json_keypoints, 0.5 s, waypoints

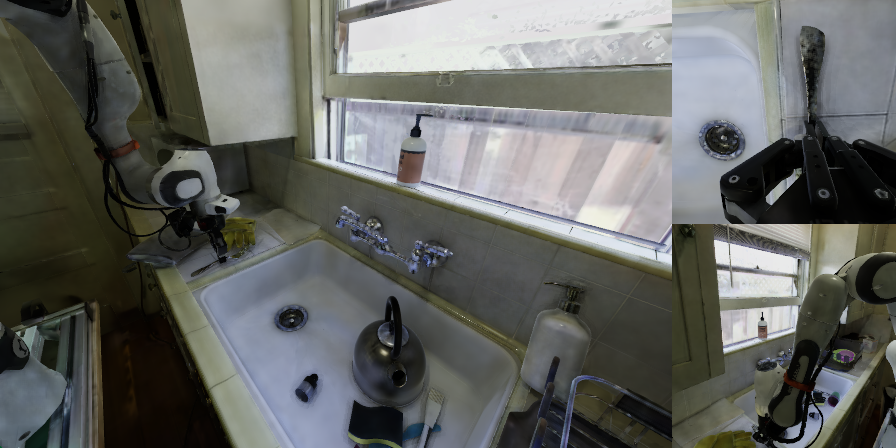R 397 280 17, 2 -4 -100, 3 100 -4, 7. Camera 236 -464 501, 58 67 -46, 76 -65 2
{"arm": {"points": [394.1, 284.8, 137.4, 396.7, 266.6, 18.0, 397.4, 293.3, 17.0]}}

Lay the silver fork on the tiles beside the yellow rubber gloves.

{"arm": {"points": [392.7, 285.0, 137.4, 396.3, 258.1, 18.4, 397.5, 301.7, 16.6]}}
